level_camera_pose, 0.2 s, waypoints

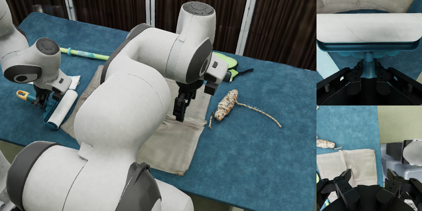R 78 828 648, -3 100 -4, -40 -5 -91, 85. L -431 1097 884, -29 95 10, -33 0 -94, 25. Camera 1131, 0 78 62, 100 0 0
R519707412497600496460495409085 L392774471471595510467500406025

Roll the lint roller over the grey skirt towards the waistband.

L387772473470595511466500406000
